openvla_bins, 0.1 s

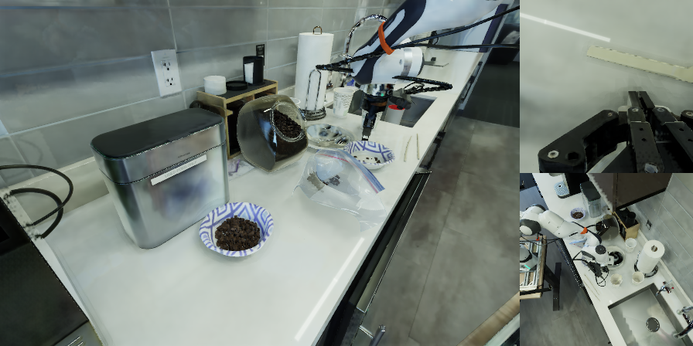R 378 -119 901, 0 83 56, -43 50 -75, 6. Camera 412, 0 -83 -55

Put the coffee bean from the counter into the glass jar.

120 117 115 131 129 133 0
